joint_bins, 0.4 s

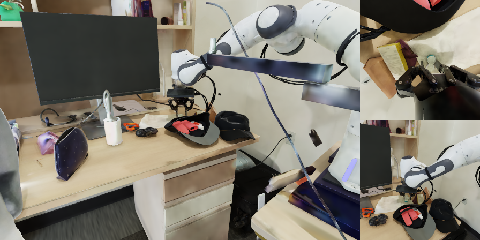R joints -16 65 28 -65 -42 127 70, 779 0 29, 9 -13 -99, 73 68 -2, 45. Camera -75 752 446, 70 -61 -37, -65 -76 0

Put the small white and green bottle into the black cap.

127 128 128 127 127 129 128 132
